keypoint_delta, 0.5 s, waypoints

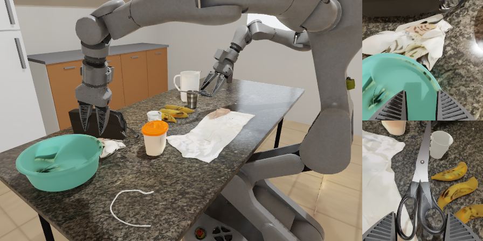R 139 352 1204, -54 80 -28, -64 -17 75, 70. L -294 347 737, -22 96 19, 96 25 -14, 43. Camera 505, 0 40 92, 100 0 0

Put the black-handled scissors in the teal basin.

R500500500493498508507502492 L598465624560492516545496567
